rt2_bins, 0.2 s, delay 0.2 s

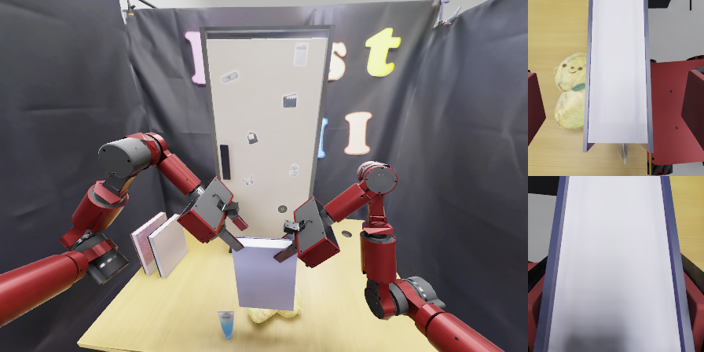R 429 -43 387, 6 67 -74, 100 -9 0, 34. L 440 63 428, -4 -61 -79, -100 6 0, 64. Base. Camera 82 2 755, 91 0 -41, 0 -100 1

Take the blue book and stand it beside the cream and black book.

0 129 127 128 128 128 127 255 127 123 119 132 128 128 77 128 128 128
